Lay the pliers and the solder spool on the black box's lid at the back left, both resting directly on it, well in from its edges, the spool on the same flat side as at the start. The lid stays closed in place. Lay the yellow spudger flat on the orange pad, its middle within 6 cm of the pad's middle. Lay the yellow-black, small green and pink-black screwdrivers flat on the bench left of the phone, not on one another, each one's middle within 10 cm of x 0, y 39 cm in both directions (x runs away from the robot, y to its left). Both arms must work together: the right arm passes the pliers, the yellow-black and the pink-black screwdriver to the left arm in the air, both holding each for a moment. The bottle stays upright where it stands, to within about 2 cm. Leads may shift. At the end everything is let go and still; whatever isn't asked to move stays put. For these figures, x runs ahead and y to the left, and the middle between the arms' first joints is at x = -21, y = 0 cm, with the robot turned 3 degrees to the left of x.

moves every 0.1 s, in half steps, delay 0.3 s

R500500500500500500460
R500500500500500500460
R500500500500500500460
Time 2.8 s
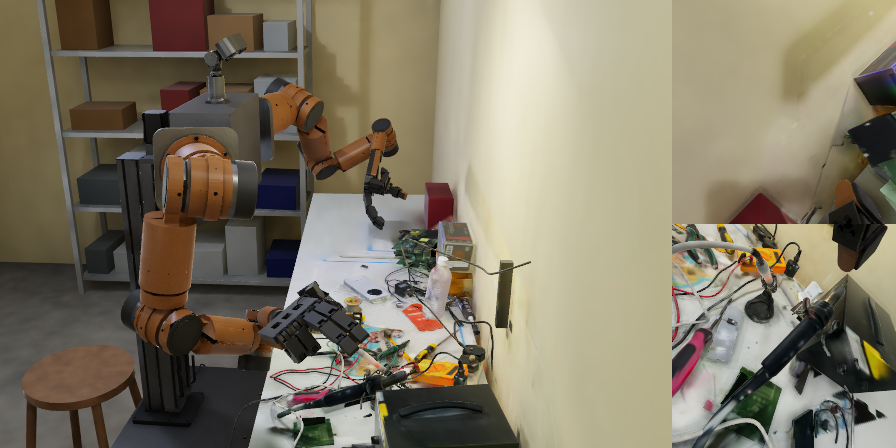C520 R507684557578563493508502600150e415675561 L555686819592538490489500401151e485668867

R500500500500500500460
R500500500500500500475
R500500500500500500478
hold
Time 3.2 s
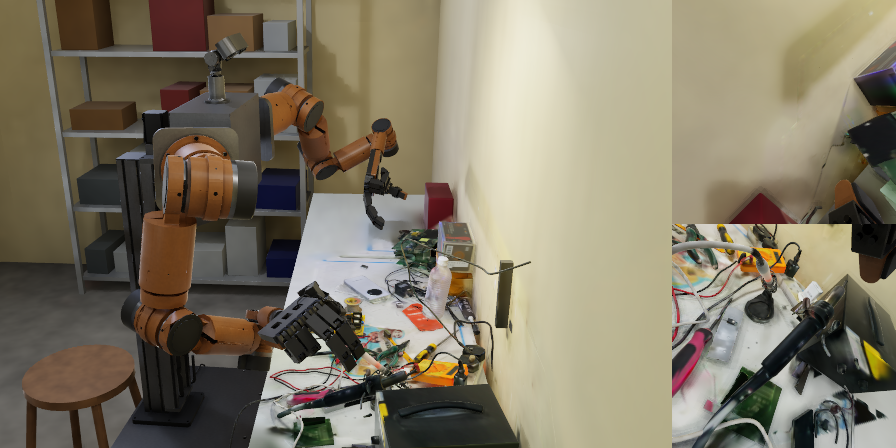C520 R507684557578563493508502600071e415675561 L555686819592538490489500401151e485668867

hold
hold
hold
hold
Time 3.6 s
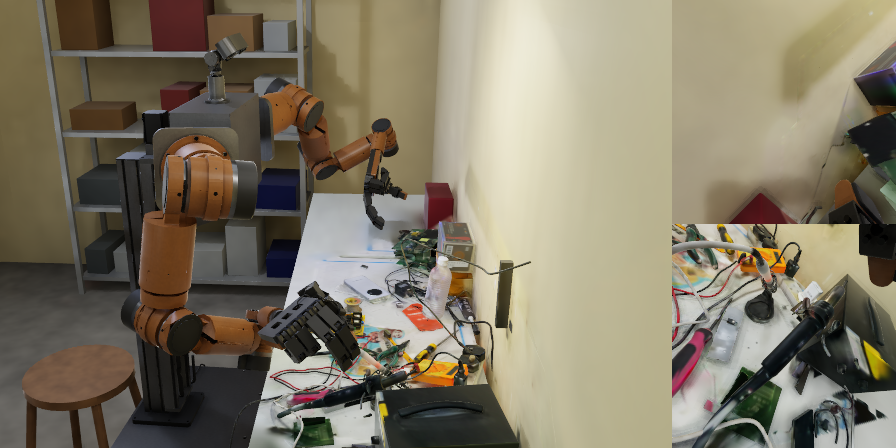C520 R507684557578563493508502600048e415675561 L555686819592538490489500401151e485668867

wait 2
R498504502500500504500e498500498
R495518511501498514500e496498496
R488534521501494526500e491494491
R479548534500490538500e487492487
R468558543501486548500e483488486
R455564553499482554500e480486484
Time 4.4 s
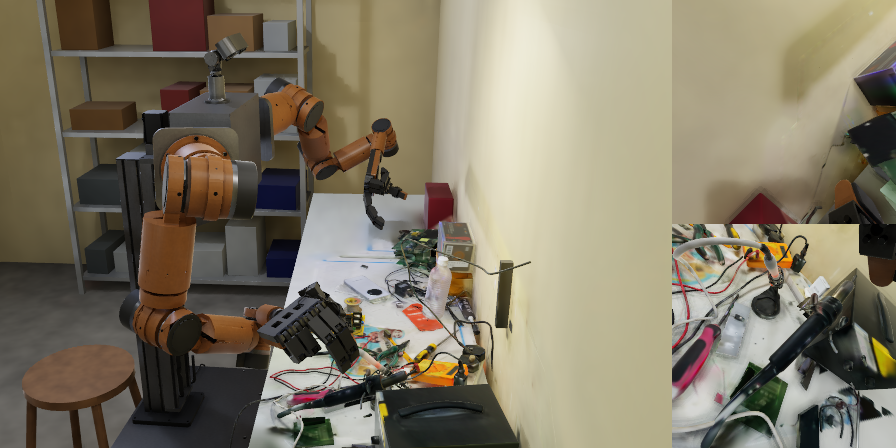C520 R506687559572569494506502600048e414675561 L555686819592538490489500401151e485668867

R441566558495478557500e480486484
R429564559494474559500e478486484
R423558558493472557500e478486484
R423548552493474551500e483486488
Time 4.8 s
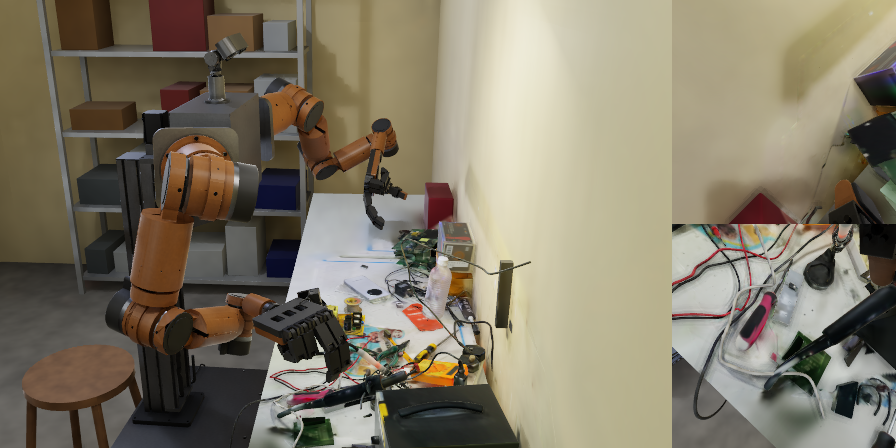C520 R498700568541591499494504600048e411673558 L555686819592538490489500401151e485668867

R430538543492476543500e485490489
R443526534495480533500e487490491
R466514519498488518500e491494493
R487504507499496506500e498498496
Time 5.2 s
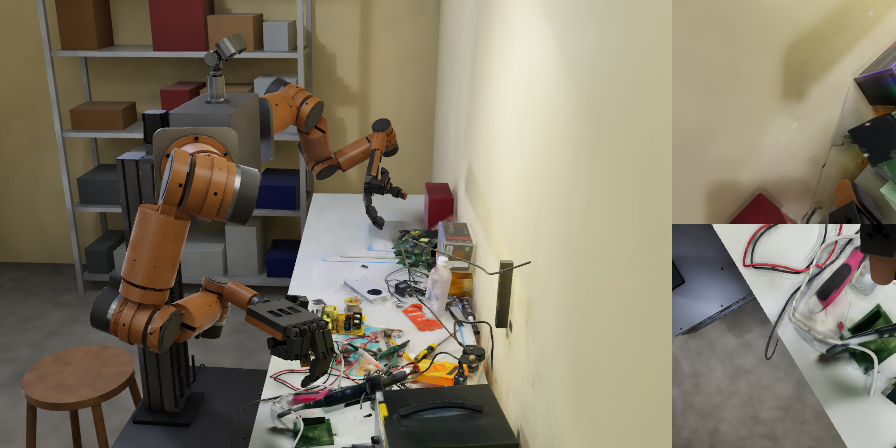C520 R482712580501600497473503596048e407670555 L555686819592538490489500401151e485668867

R498500500
hold
hold
hold
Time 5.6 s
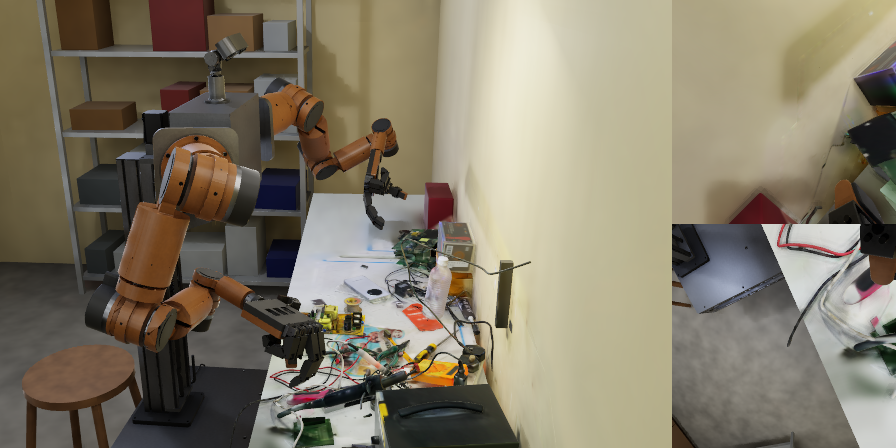C520 R476715583490599495465501594048e406669554 L555686819592538490489500401151e485668867

R502510504e502502502
R509536513500498500500e509508511
R518562520e518514520
R522578522498498498500e525518530
R524580518e525518532
R521568508496500500500e523516528
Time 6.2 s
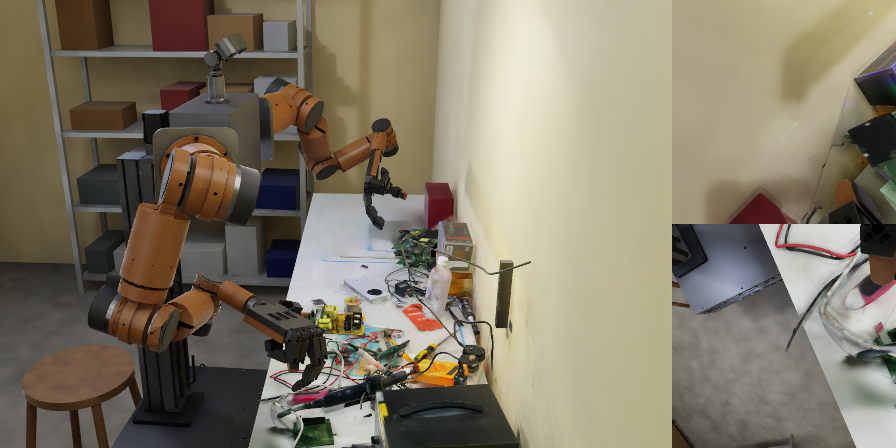C520 R477720585490599495465501593048e407670556 L555686819592538490489500401151e485668867

R512542503e516510519
R506514501e507504507
hold
hold
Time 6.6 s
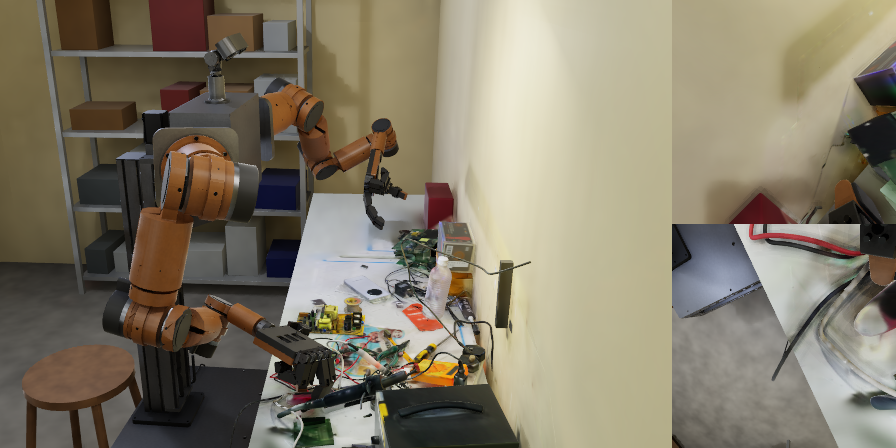C520 R482735588491599493464503593048e412673561 L555686819592538490489500401151e485668867

hold
hold
R500500500500500500491
R500500500500500500491
R500500500500500500485
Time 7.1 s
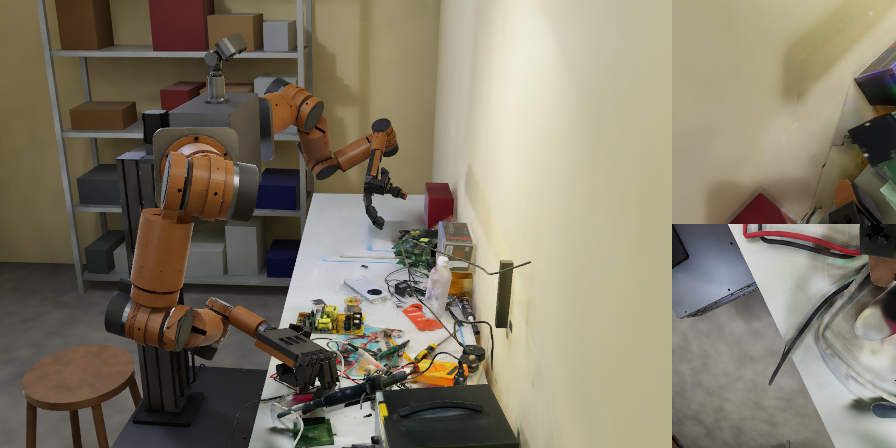C520 R482736588491599493464503593048e412674562 L555686819592538490489500401151e485668867

R500500500500500500486
hold
R500500500
hold
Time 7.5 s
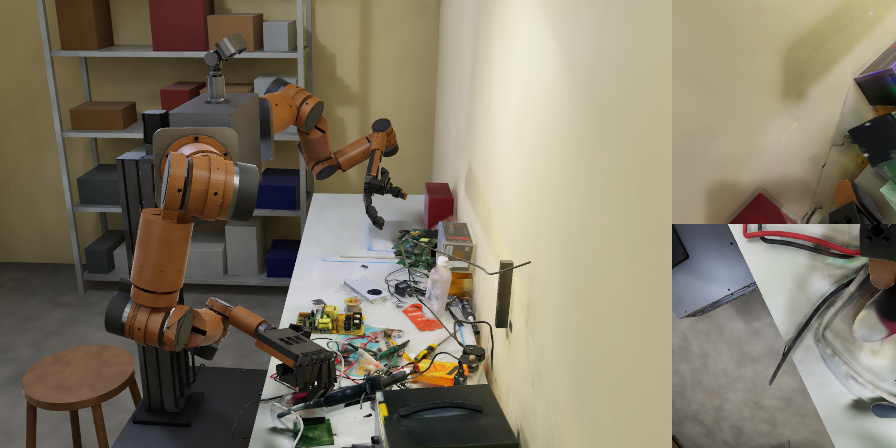C520 R482736588491599493464503593025e412674562 L555686819592538490489500401151e485668867

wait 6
R496498502498514502500
R494494505498528504500
R491490509500530502500
R489486507500528500500
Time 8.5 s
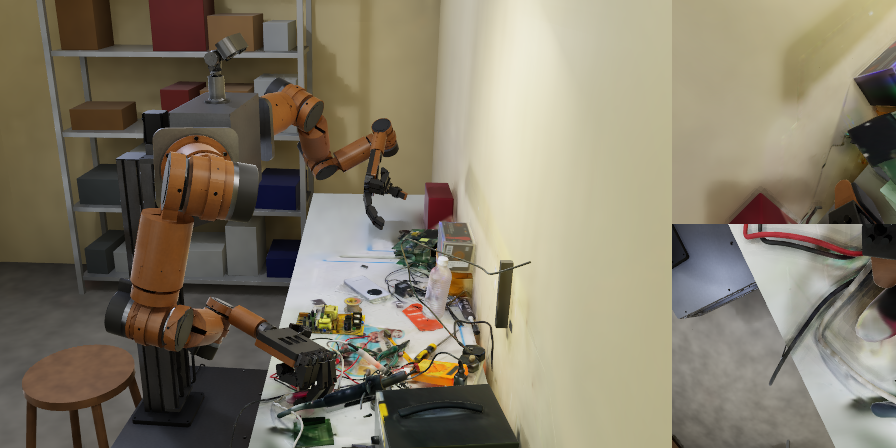C520 R482736588490599493466503594025e413674563 L555686819592538490489500401151e485668867

R484484504500518500500
R482482502502510502500
R482480502502508502500
R482478502500508500500
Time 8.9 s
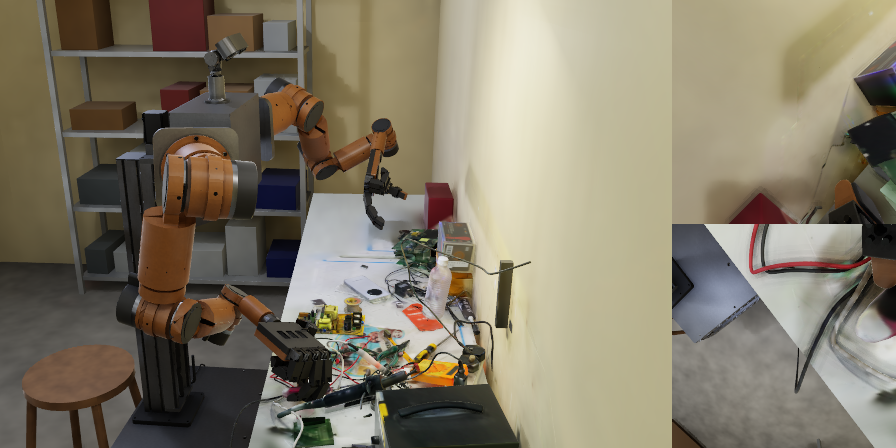C520 R479734589488599494486504599025e414676574 L555686819592538490489500401151e485668867

R486484501500506500500
R486488499
R482484496
R479484494500498500500
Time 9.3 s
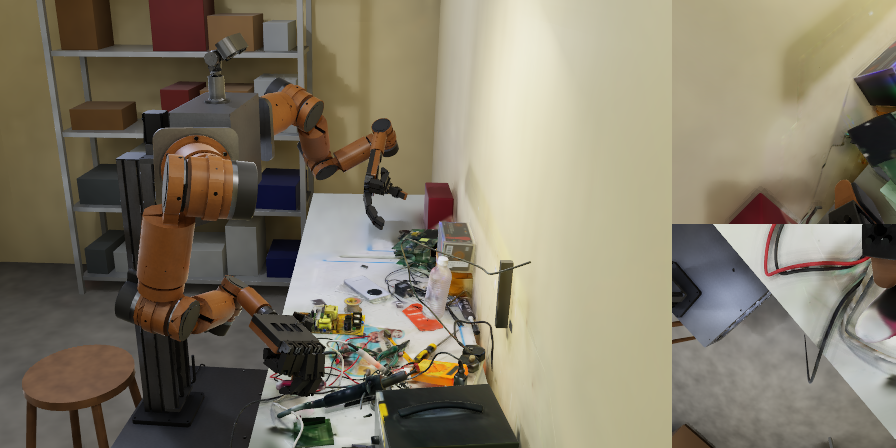C520 R476729589487599495492503600025e412675576 L555686819592538490489500401151e485668867

R478484496
R477482494500496500500
R479484494
R479484494
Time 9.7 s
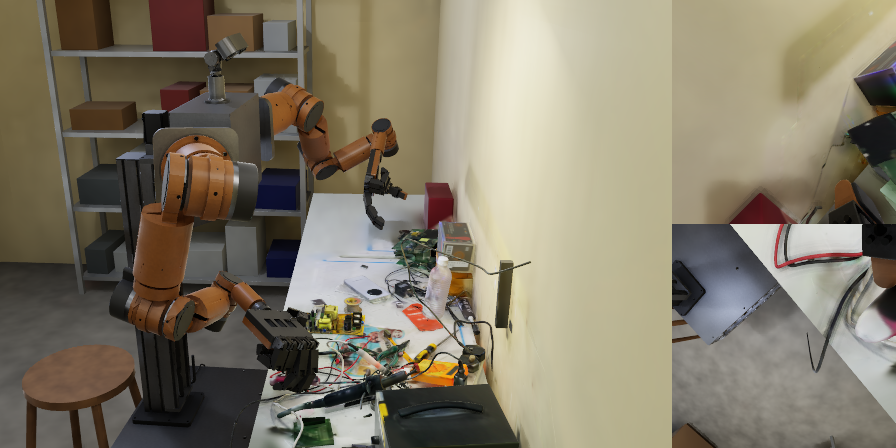C520 R472726588487599496492503600025e409674575 L555686819592538490489500401151e485668867

R484488498500498500500e472488499
R483492496500496500500e467484495
R475490492500496502500
R475488492500494502500
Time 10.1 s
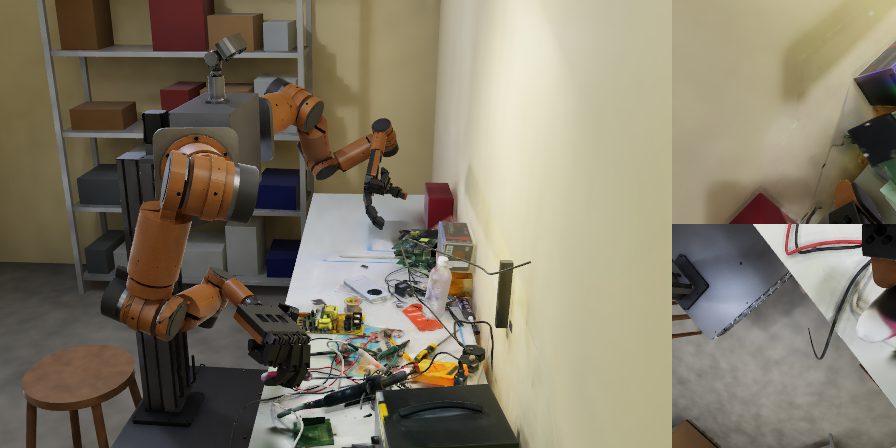C520 R468722587487599495490503599024e406673572 L555686819592538490489500401151e485668867

R475490492
R475490492498496500500
R475490494498494500500e465478489
R475490494500494502500e461474488
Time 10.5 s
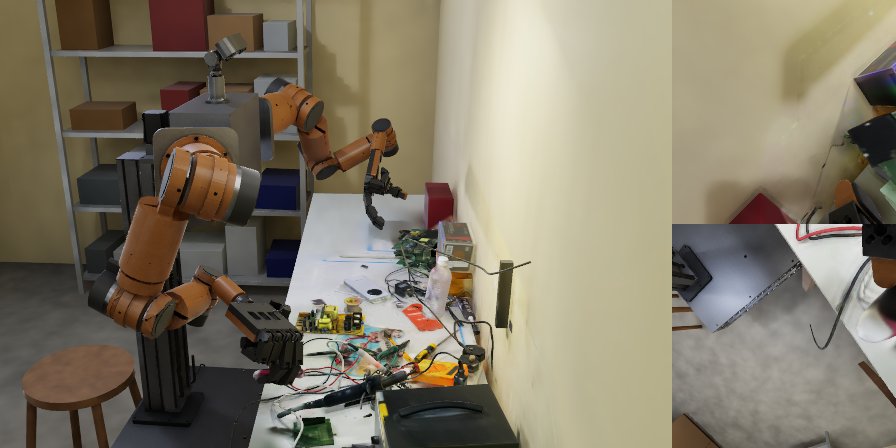C520 R463720586486599495486503599024e400669570 L555686819592538490489500401151e485668867

R473490491500496502500
R483492494
R484494498500496500500
R478492498500494500500
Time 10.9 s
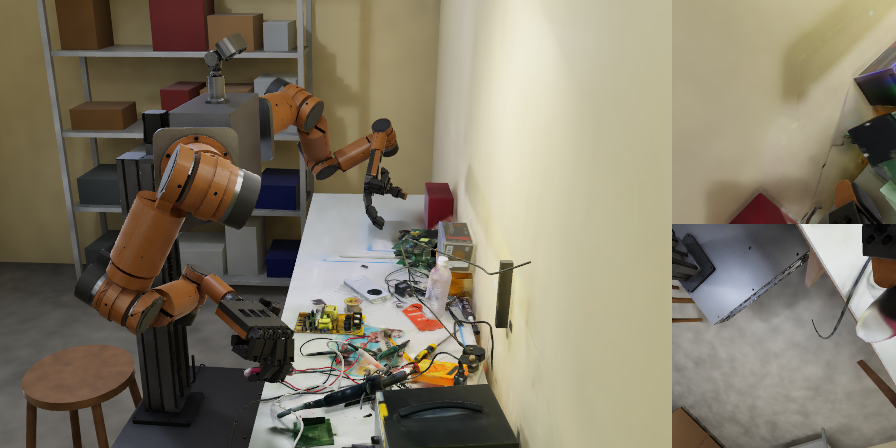C520 R458718585486599494483503598025e394666567 L555686819592538490489500401151e485668867

R474490497500494500500e469474489
R474490497500494500500e467472489
R472492497500494502500
R474492499500494502500
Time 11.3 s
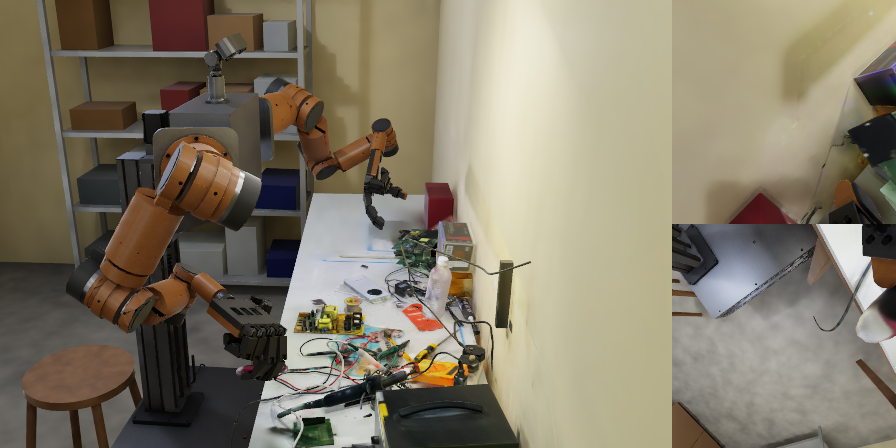C520 R454716584487599494479504598025e391663564 L555686819592538490489500401151e485668867

R474490497500494500500
R476492496500494500500
R484494498e477476494
R486494503500496500500e478478500
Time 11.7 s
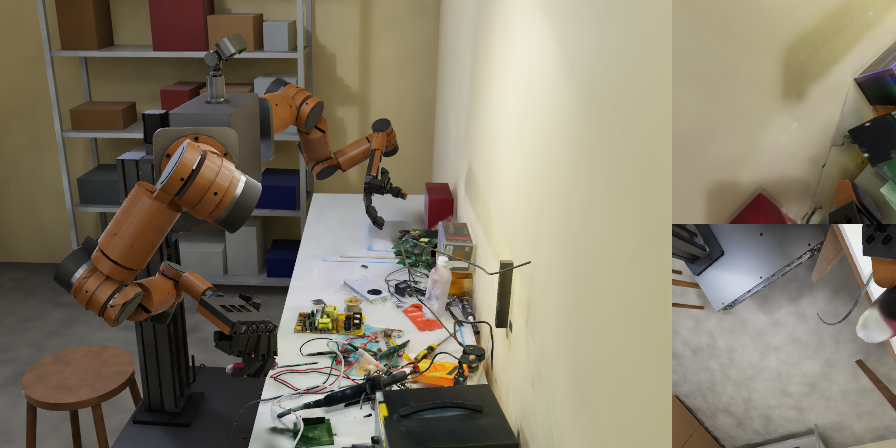C520 R448714583487599493475503597025e385658561 L555686819592538490489500401151e485668867

R482494506500494500500
R485496508500494500500
R486496505500494500500
R488494505
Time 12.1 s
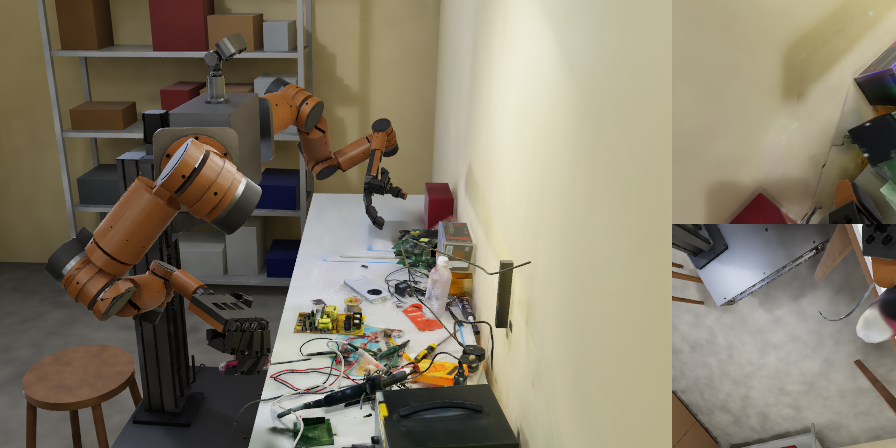C520 R444712584487599493471503596025e382654560 L555686819592538490489500401151e485668867

R490496505500496500500e486484501
R490496505e484484504
R490496503498498502500
R492498505500496500500
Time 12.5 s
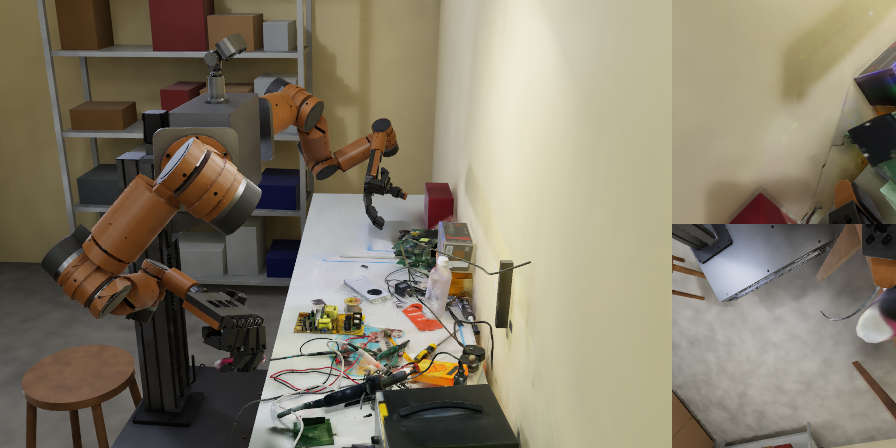C520 R442711585487599492467503594025e380652559 L555686819592538490489500401151e485668867

R492498505
R492498503500498500500
R494498503
R496498502500498500500
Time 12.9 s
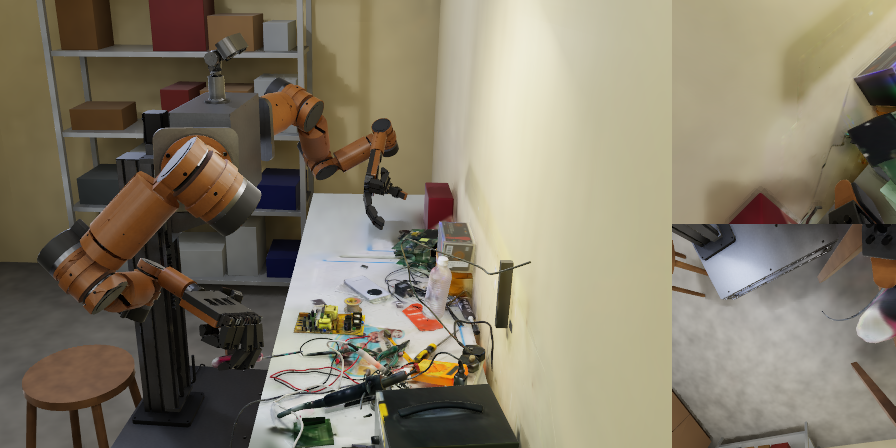C520 R440711586488599492465503594025e379650559 L555686819592538490489500401151e485668867

R496498502
R496498502500498500500e490488501
R496498502e490488501
R494498501500498502500
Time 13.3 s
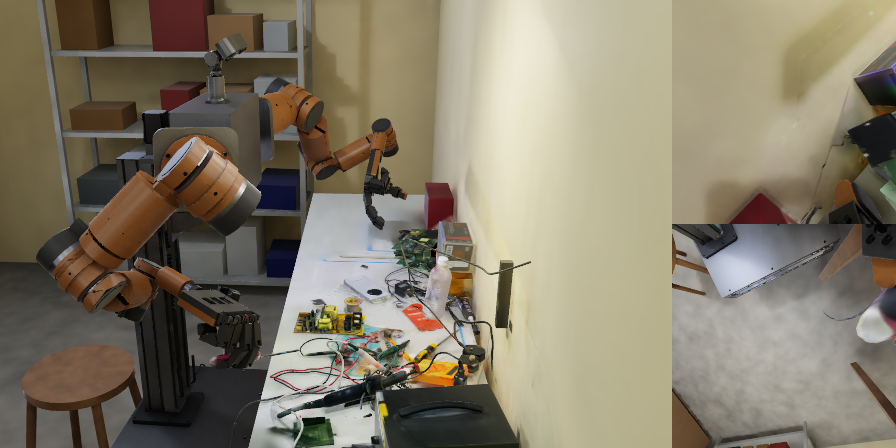C520 R439710586488599492464503593025e378649559 L555686819592538490489500401151e485668867

R494498503
R496498502
R496500502500498500500
R496500502
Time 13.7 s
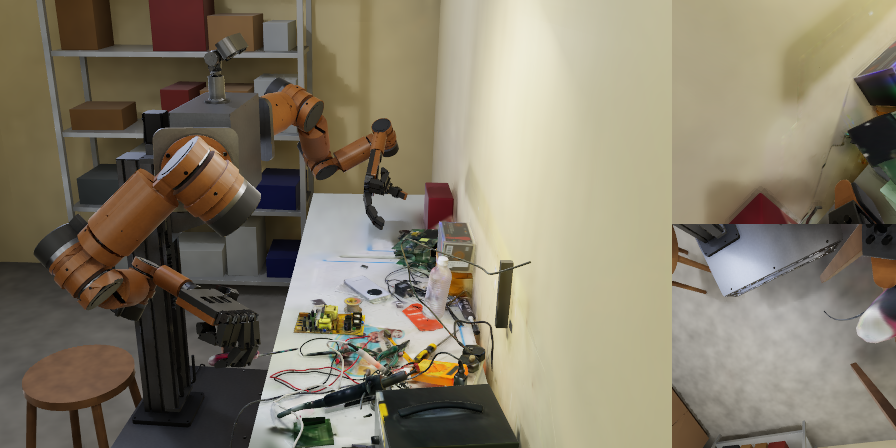C520 R438710587487599492463503593025e377647559 L555686819592538490489500401151e485668867

R496498502
R496498502500498500500
R496498502
hold
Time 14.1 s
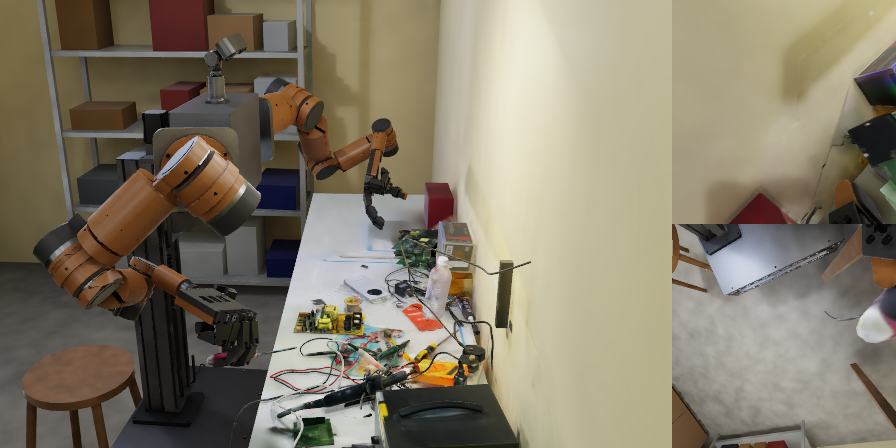C520 R437709587487599492462503592025e377647558 L555686819592538490489500401151e485668867

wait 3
R516506517506496495500e510514501
R558518561519490488500e536546503
R603524611534480481500e571578507
R628516644542472476500e597592509
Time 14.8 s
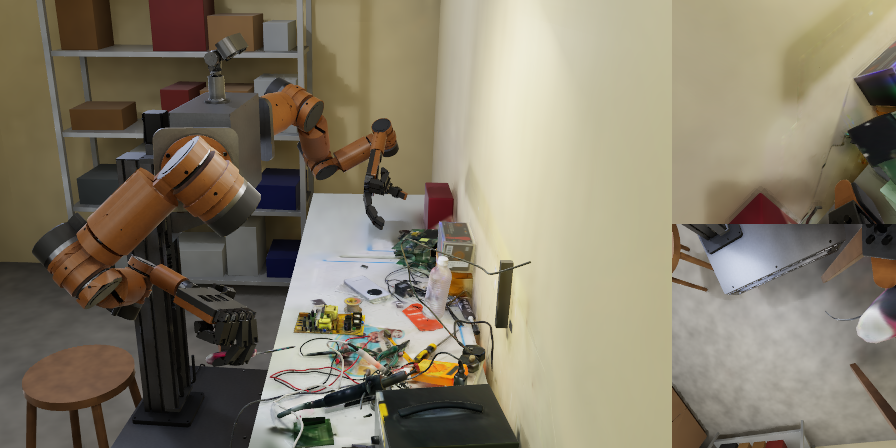C520 R437709588488599492461502592025e378648558 L555686819592538490489500401151e485668867

R629500650540470476500e608586514
R605486631534474479500e598566517
R564486582521482486500e565538510
R525494530508492495500e526514503
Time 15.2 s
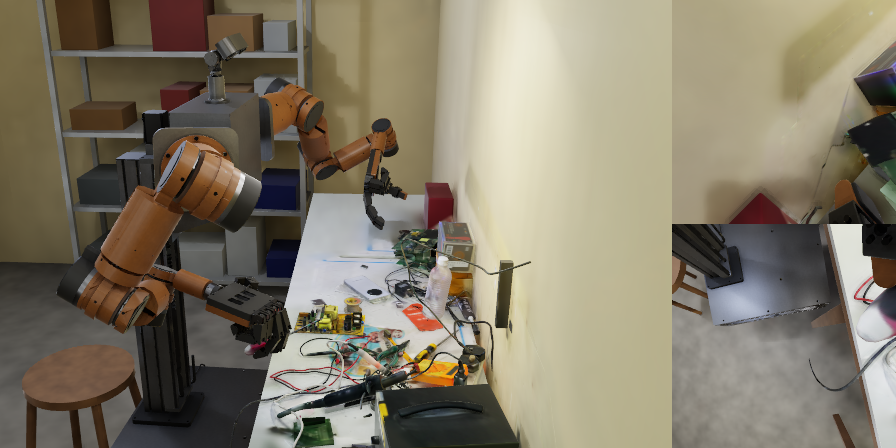C520 R459713613501599517446486583024e392662560 L555686819592538490489500401151e485668867

R505498506
hold
hold
hold
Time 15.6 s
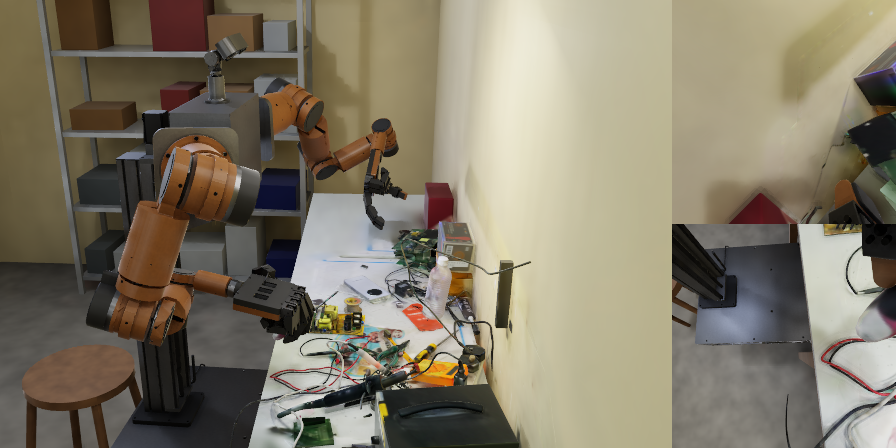C520 R470711627506595530436481574024e404670562 L555686819592538490489500401151e485668867

R507502507500498500500e506504501
R521504530506492497500e526512503
R538508561512484497500e553522505
R554508585516476496500e579530508
R566504604518470496500e601530510
R573502615518464496500e620526513
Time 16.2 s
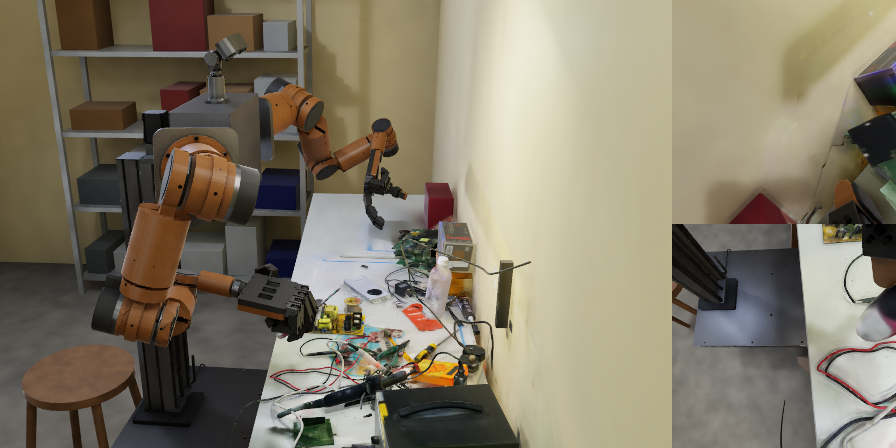C520 R473712632505594534432479571024e409672562 L555686819592538490489500401151e485668867

R576496621518462496500e634516517
R576492617514462499500e643504522
R575486611512464499500e643488524
R574482599508466499500e639474525
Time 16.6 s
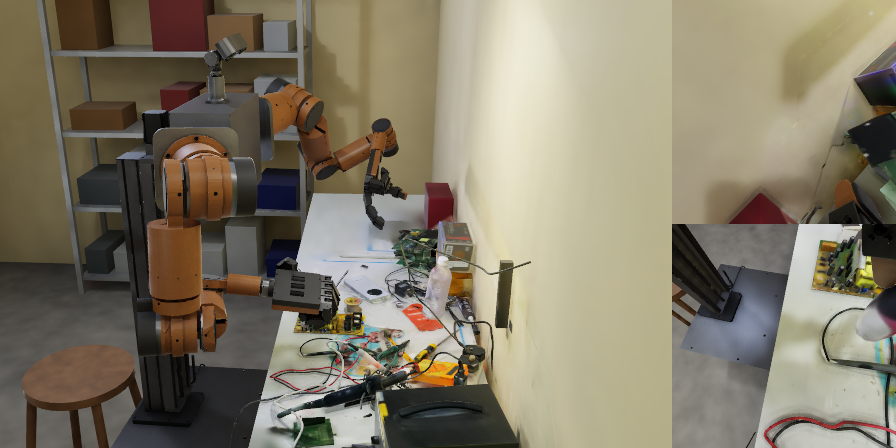C520 R487714656497589546418471549024e431677565 L555686819592538490489500401151e485668867

R570480584504470500500e631462524
R567478568502476500500e617454521
R561478552500480500500e598452519
R552478537500484502500e580454512
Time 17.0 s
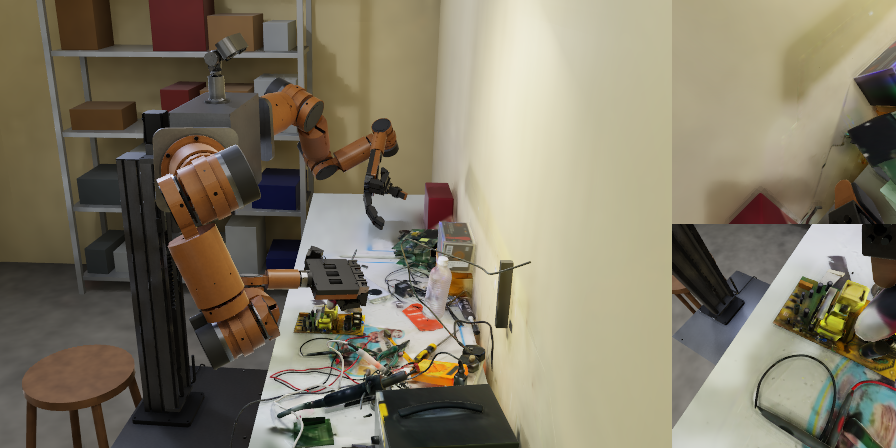C520 R502712679483584551408467523024e460674570 L555686819592538490489500401151e485668867

R541482524500490502500e557462509
R525488514e531478507
R511494505e510492503
hold
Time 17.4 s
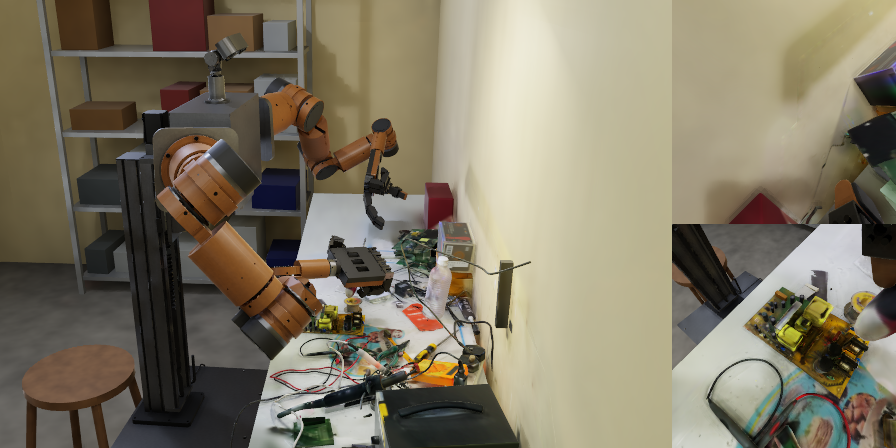C520 R513708689474584548407466510024e479665573 L555686819592538490489500401151e485668867

hold
hold
hold
L500500500500500500460
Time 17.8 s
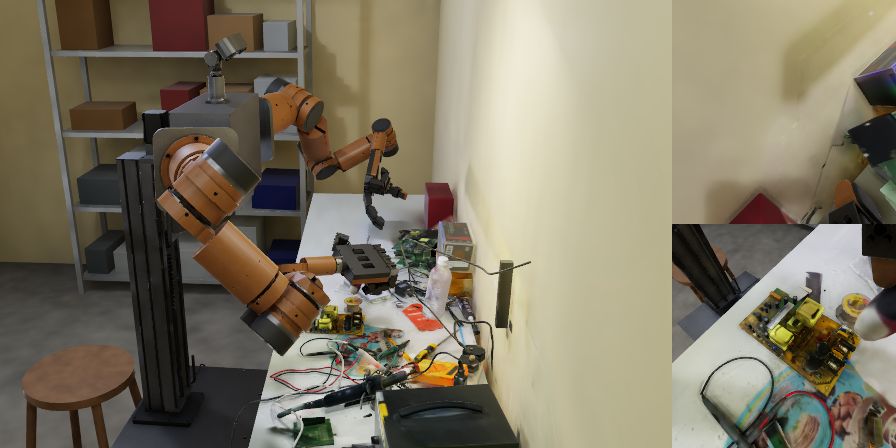C520 R516707690474584548406466509024e482663574 L555686819592538490489500401151e485668867

L500500500500500500460
L500500500500500500460
L500500500500500500460
L500500500500500500479
L500500500500500500483
